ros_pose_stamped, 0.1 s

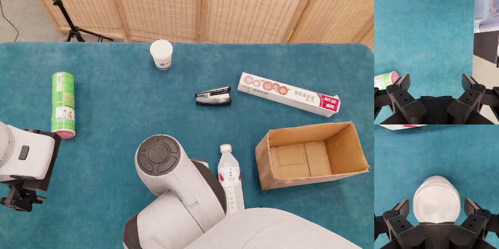R 343 20 80, 0 0 -100, -100 0 0, 85. L 327 269 250, 0 0 -100, -100 2 0, 85. Camera 228 -32 819, 38 3 -93, 6 -100 -1
right_pose: {position: {x: 0.3432, y: 0.0205, z: 0.0799}, orientation: {x: 0.708, y: -0.706, z: 0.001, w: 0.001}}
right_gripper: {position: 0.0850}
left_pose: {position: {x: 0.3266, y: 0.2685, z: 0.2498}, orientation: {x: 0.699, y: -0.715, z: 0.000, w: 0.002}}
left_gripper: {position: 0.0848}

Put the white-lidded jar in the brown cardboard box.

right_pose: {position: {x: 0.3435, y: 0.0165, z: 0.0652}, orientation: {x: 0.707, y: -0.707, z: 0.000, w: 0.002}}
